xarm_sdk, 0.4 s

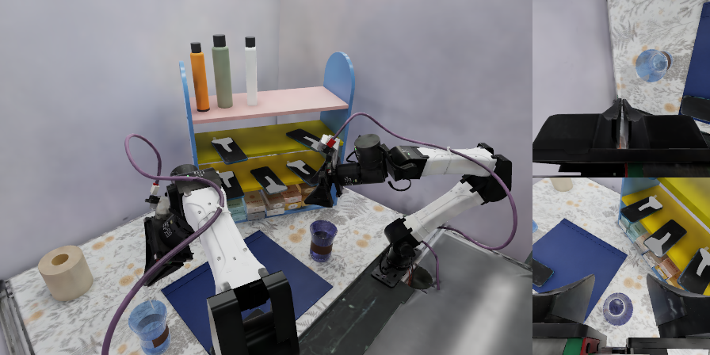R 225 -132 254, 85 41 -32, 47 -88 12, 82. L 258 330 252, 46 51 -72, -7 -79 -61, 1. Camera -201 457 750, 60 -59 -54, -70 -71 0
right.set_servo_cartesian([225.1, -132.4, 254.2, 158.7, -69.9, 48.2])
right.set_gripper_position(809)
left.set_servo_cartesian([257.5, 330.4, 251.8, -140.0, -19.4, -20.4])
left.set_gripper_position(7)

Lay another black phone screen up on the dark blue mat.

right.set_servo_cartesian([244.6, -190.8, 283.3, 158.0, -73.1, 38.1])
right.set_gripper_position(821)
left.set_servo_cartesian([267.1, 333.5, 248.1, -135.4, -21.7, -20.6])
left.set_gripper_position(0)
